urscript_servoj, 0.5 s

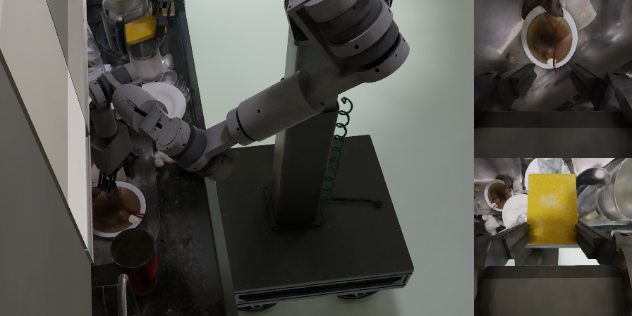R joints 124 -87 -113 -109 16 121 47, 433 -195 367, 25 2 -97, 4 -100 -1, 64. L joints 38 88 -16 -48 -56 66 -24, 561 174 173, 0 -2 -100, -62 -78 1, 53. Torso joints 235. Base. Camera 374 1047 1429, -7 -59 -81, -99 12 0
servoj([2.1715, -1.5133, -1.9642, -1.8994, 0.2799, 2.1166, 0.8206]) # right
rq_move(34) # right
servoj([0.6716, 1.5428, -0.2877, -0.8415, -0.9783, 1.1569, -0.4230]) # left
rq_move(74) # left
set_torso([0.235])
set_base([0.000, 0.000, 0.0000])

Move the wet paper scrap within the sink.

rq_move(48) # right
servoj([0.6715, 1.5976, -0.2819, -0.6740, -1.0245, 1.0870, -0.3330]) # left
rq_move(69) # left
set_base([0.000, 0.000, -0.0003])
